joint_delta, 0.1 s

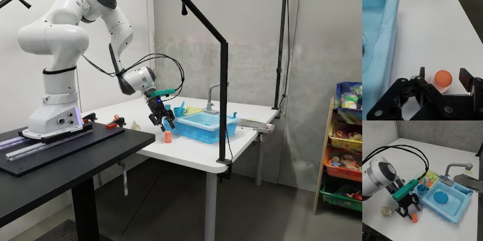R joints 24 49 -37 -132 -47 159 -33, 403 -241 71, -18 -65 -74, -96 27 1, 61. Camera -643 -901 468, 84 47 -28, 49 -87 0

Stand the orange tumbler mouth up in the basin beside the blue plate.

R504492499492499499502499
